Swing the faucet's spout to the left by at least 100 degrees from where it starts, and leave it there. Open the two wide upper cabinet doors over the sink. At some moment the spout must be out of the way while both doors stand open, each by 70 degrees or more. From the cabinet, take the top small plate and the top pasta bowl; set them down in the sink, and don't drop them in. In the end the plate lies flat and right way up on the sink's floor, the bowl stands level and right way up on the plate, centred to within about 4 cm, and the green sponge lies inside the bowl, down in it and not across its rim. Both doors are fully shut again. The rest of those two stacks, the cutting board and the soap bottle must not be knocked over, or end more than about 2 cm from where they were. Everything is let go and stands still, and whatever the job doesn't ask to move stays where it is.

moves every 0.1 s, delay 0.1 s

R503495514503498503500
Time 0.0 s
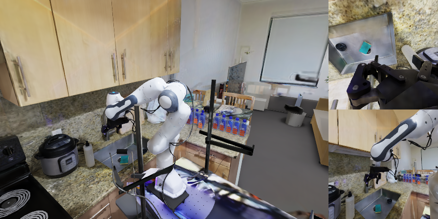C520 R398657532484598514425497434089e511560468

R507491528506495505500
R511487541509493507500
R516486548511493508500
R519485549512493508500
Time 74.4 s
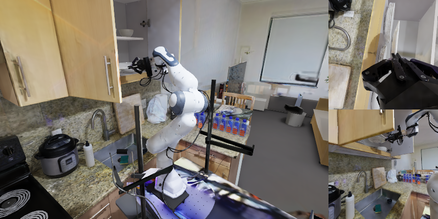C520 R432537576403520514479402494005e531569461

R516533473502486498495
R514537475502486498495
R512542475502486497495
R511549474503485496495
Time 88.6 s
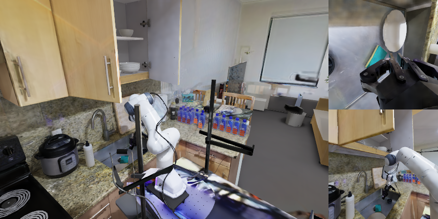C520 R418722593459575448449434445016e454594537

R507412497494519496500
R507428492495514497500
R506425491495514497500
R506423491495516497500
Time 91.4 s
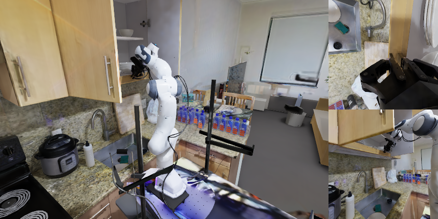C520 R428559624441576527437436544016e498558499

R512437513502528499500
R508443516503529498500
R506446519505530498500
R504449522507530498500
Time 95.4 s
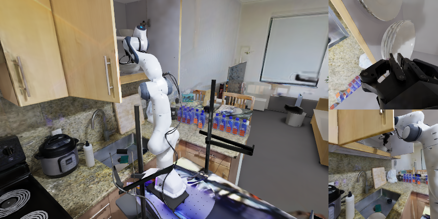C520 R428530635467572561467431564016e485562508

R496511508
R496509507
R497508506
R498505505
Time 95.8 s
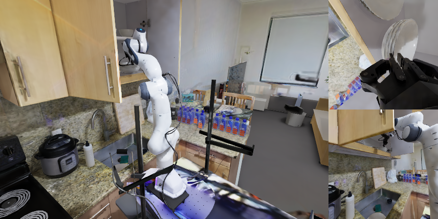C520 R427533637467572561467431564016e485562508

R498505505
R497505506
R497505506
R497504505
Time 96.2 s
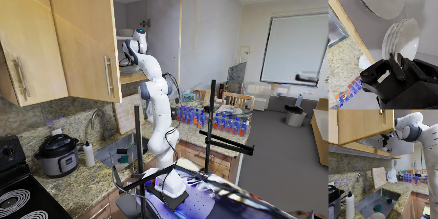C520 R426535638467572561467431564016e485562508

R498502504
R499501503500499499484
R499501503500499499484
R499501503500499499487
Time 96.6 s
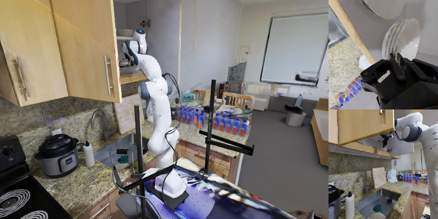C520 R426535639467572561467431564006e485562508

R499501503500499499495
R499501503500500499495
R499501503500500499495
R499501503
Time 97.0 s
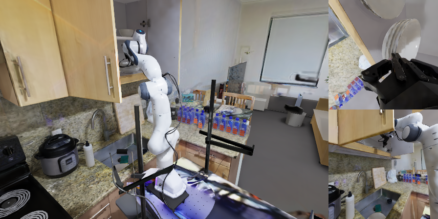C520 R426535639467572561467431564006e484562509

R499501502
R500501502
hold
hold
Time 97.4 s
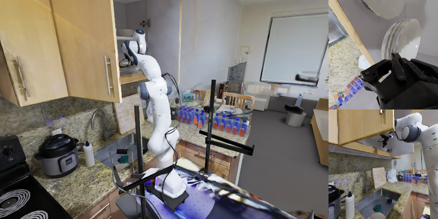C520 R425535639468572561466431564006e484562509

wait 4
R503493497502500501495
R504486493504500502495
R507478489506500503495
R509470484507500504495
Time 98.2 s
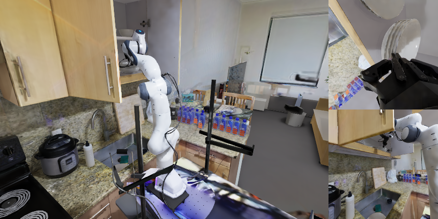C520 R426535640468572561466431564006e484562509

R511460477509500506495
R512454470511499507495
R509461473509499507495
R504472478507499506495
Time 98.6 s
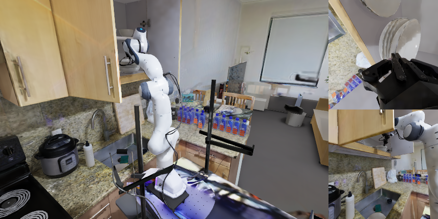C520 R429529637467569565467427560006e487561507

R500482485505499506495
R498486491504500505495
R497487493504500504495
R497485493505501504495
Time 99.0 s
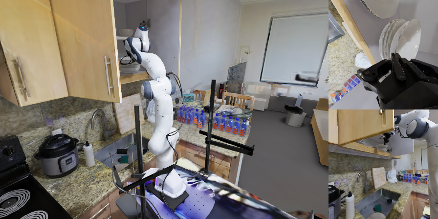C520 R430527634466567565468426559006e490560503

R498486492504500504495
R499489493503500503495
R501494495
R502498499
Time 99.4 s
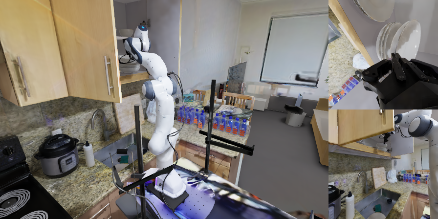C520 R429523632464564568470423556006e492559501

R501501502
R500502503
R499501503
R499500503
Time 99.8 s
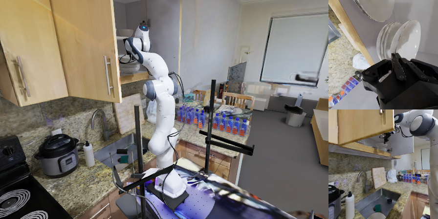C520 R430523631463564568471423556006e493559500

R499499502
R499498502
R510494492501502500495
R520490482503504499495
R529486471503504500495
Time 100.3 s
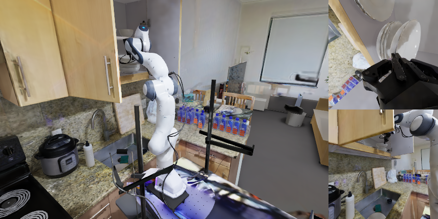C520 R431523631465563569471423556006e494559500

R526489470502502501495
R530494465501501501495
R533501464501501500495
R536505462501502499495
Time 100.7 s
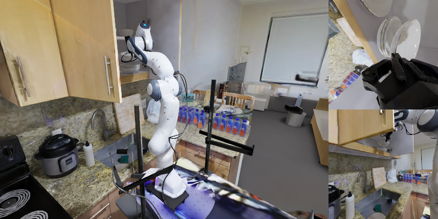C520 R438518624468561573473420554006e501558494

R529507468
R530512468500501499495
R531518468500500498495
R535523467
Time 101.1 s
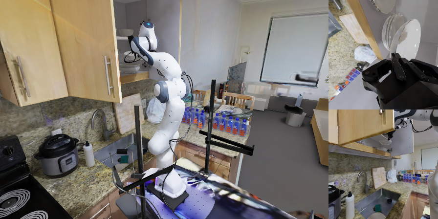C520 R447517615470560574473420554006e510558485

R530521472
R529526472500499498495
R529531473499498498495
R530537473499498497495
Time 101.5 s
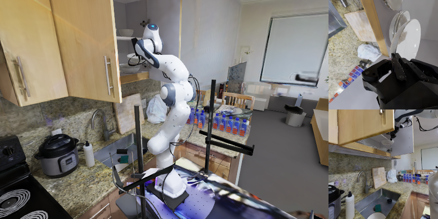C520 R455522607471561574471421554006e519561477

R525532478499498497495
R524536480499496497495
R523539481499495496495
R524544481498494496495
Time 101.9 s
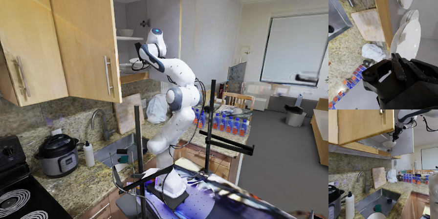C520 R461531601470563572469422555006e527564469

R521537485498495496495
R520539486498495497495
R519542488498494497495
R519547488498493497495e525520482
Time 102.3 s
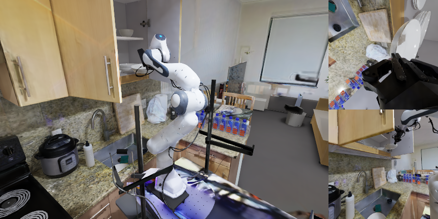C520 R466542597469566569464425556006e533569463

R516540491498494497495e522518485
R513541492499493497495
R510542493499492498495
R507547494498491498495
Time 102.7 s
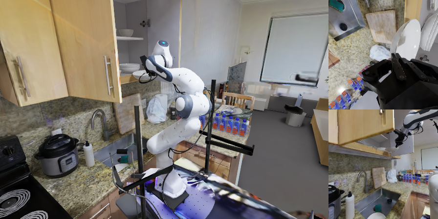C520 R469554595468569566460428556006e538573459

R506539495498492498495
R503540497498492498495
R500541499499492498495
R498545501499491498495
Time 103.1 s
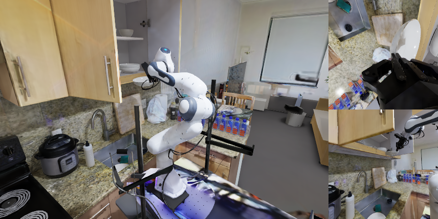C520 R470567594466571562455430556006e542576458

R498538501499492498495
R495538503499492499495e508505500
R493537505499492499495e506503503
R490541507498491499495
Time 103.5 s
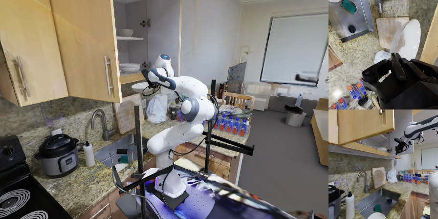C520 R468579595464573558449432554006e544578458

R492534506498492499495
R489533509498492499495
R486533513499492499495
R483536516499492499495
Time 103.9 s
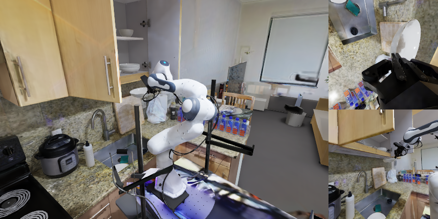C520 R464590596462575554445434551006e545578460

R487531515499494499495
R486532516498494499495
R486532517499493498495
R484535519499492498495
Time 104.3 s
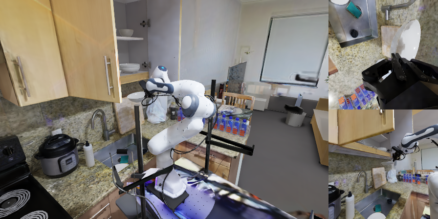C520 R458601600459576551441435549006e545575465

R487529517499494498495
R487531517499493498495e489488522
R486532517499493498495
R485536518499492499495
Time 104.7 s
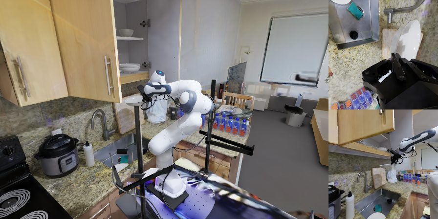C520 R452611604457577548437437545006e543572472

R487530516498493500495
R486532515498493500495
R485533516498492500495
R484536516498491500495
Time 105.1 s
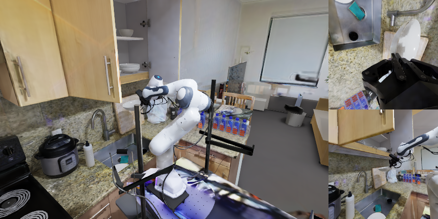C520 R446621607456578544433438541006e540569479

R487530514499492500495
R487532515499492500495
R487533515499491500495
R485538515499490500495
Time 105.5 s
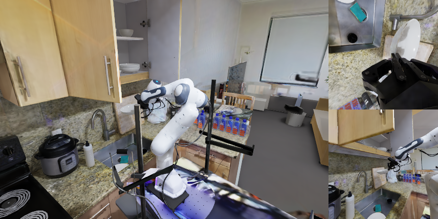C520 R441632610453579540429439536006e537568488

R489531514499492500495
R488532514499492500495
R488533514500491500495
R487536516500489500495
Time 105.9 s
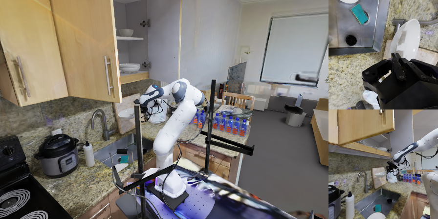C520 R436643612450579535426440530006e534567498

R490529515500491500495
R490529513500489501495
R490530512500487501495
R488535510500485501495e499514539
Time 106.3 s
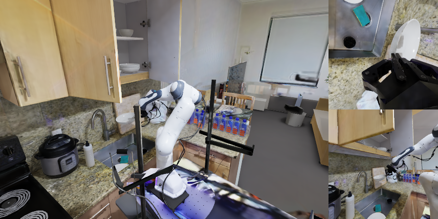C520 R431655614447580529423441523006e532568508

R491526509499487502495e501513532
R489527504499485503495
R488528501499482504495
R489527500499482504495
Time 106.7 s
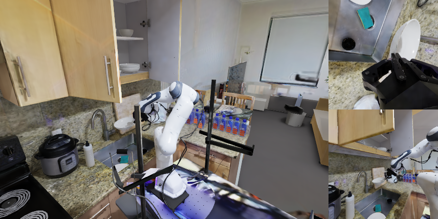C520 R428666614445581522420442512006e531572517

R488530495498479505495
R488532491497477505495
R491525493497480504495
R491526490497478504495
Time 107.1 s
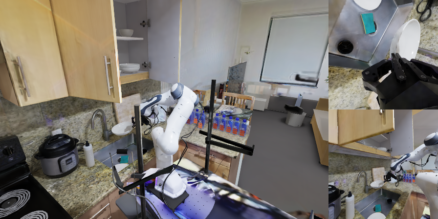C520 R424677610441580511419441497006e533578526

R491528487497475504495
R494521491497480504495
R493523489496479504495
R493526485496476504495
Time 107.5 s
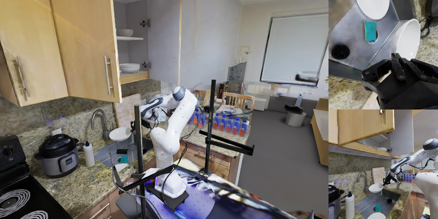C520 R420687605439579496423440481006e537587535

R494530480496472503495
R493532477496471504495
R493532476495470504495
R494531475495470503495
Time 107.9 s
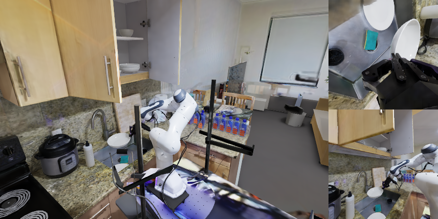C520 R417697596442579478431439463006e537595542

R495532474495470503495
R495532474495470502495
R496533474494470502495
R497534475494470501495
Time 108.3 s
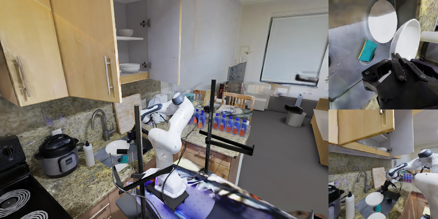C520 R415706588450578462442437448006e534603549

R500523484495478501495
R501524485495479501495
R503526484495479501495
R506522487495481500495
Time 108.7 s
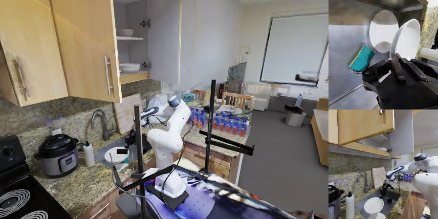C520 R411717579462577448457436437006e527612557

R506528488495483500495
R506533489496484500495
R507535490496485500495
R508535494496489500495
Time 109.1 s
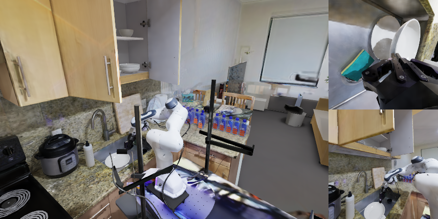C520 R410726575470576443466435432006e522617560

R508530499496493500495
R510524503496495500495
R511519506496497500495
R511513506497498500495
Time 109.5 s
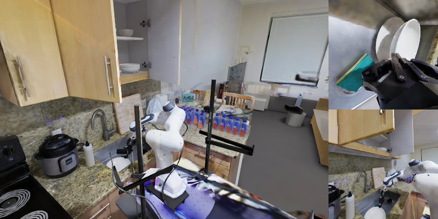C520 R410736573473576440470435431006e517624563

R511509506497498500495
R510507505497498500495
R510506505498498500495
R510506505498498500495
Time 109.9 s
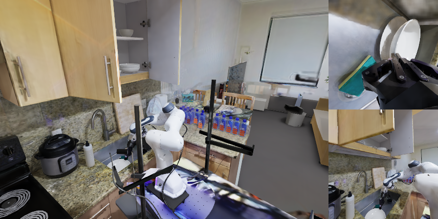C520 R410741573473575440470434431006e517627564

R510506505498498500495
R510506505
R510504505
R510502505
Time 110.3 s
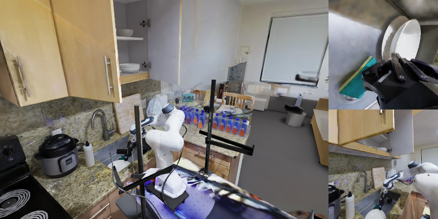C520 R410743573473575439470434431006e516629564

R511501505
R511501505
R511501505
R511501505
R511500505
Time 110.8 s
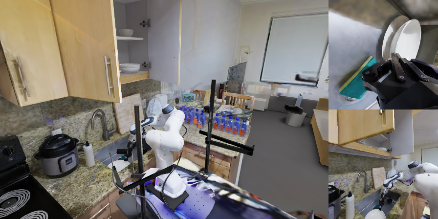C520 R410743573473575439471433431006e516629564

R509499503
R507499501
R504499499
R502499498
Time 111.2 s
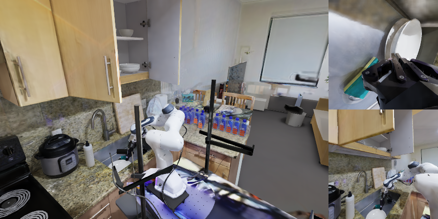C520 R412743575474574438471433431006e516630564

R501499498
R500499498
R500498498
R500498498
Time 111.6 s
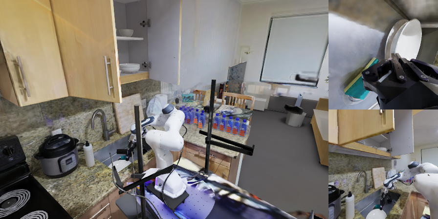C520 R412744574474574438471433432006e516630564

R500498498
R500498499
R500498499
R500498499
R500498499
R500498499
R500498499
R500498499
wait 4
R500500500
R500502500
R500502500500500500518
R500502500500500500518
R500502501500500500517
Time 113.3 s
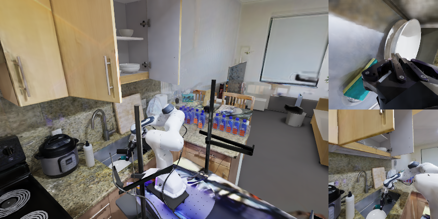C520 R412743574474573437471432433015e516629564

R501504502501499499508
R502504502
R502505502
R501505502
R501505502
R501505502
R501504502
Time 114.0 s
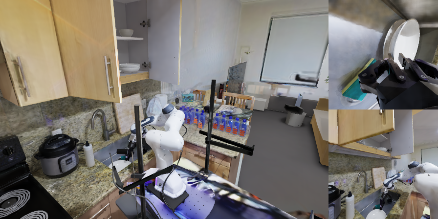C520 R412743573474573437471432433024e516629564

R501504502
R503492513502502497500
R505481523503504494500
R503477529505508489508
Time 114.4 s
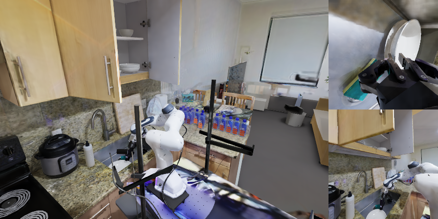C520 R413743575475574438471433432024e516628564

R500475529507512484508
R495480523509514481514
R492486518510516480507
R489492515512517480513
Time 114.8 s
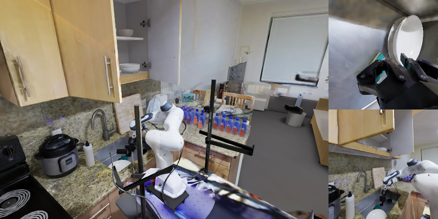C520 R413737583480581445456443431037e512621564

R490498513513519481507
R492501511513520483515
R494502511513521484510
R495502510512522485515
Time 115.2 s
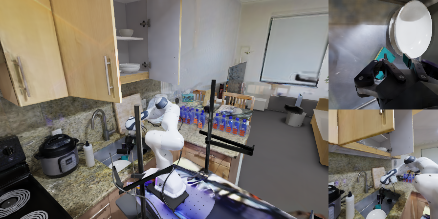C520 R409736588488590458436461434050e504613562

R494502510512523486508
R493503509512524488514
R492503509512524489507
R492505507512525490513
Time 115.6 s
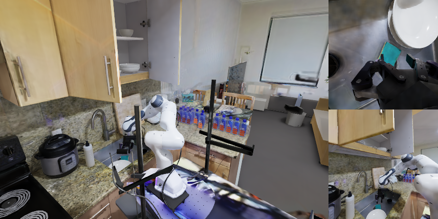C520 R406737591493595471419477446066e496607560

R492506507512525491508
R492510506512526492518
R492513506512526493512
R494516504509521495510e480499496
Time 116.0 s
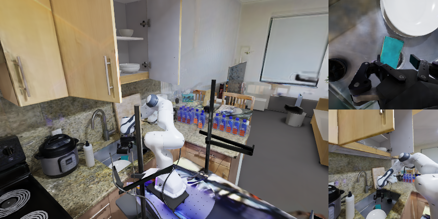C520 R403739594497599483407491464083e488603558

R496517501506515497500e486503499
R498516500504511499500
R498515501503508500500
R497515500502507501500
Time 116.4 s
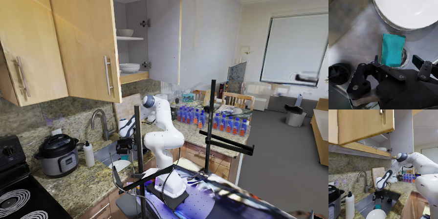C520 R402743595500600491403498476089e482603557

R496515499501507501500
R494515498501506501500
R493516499501506502500
R493514499501505502500
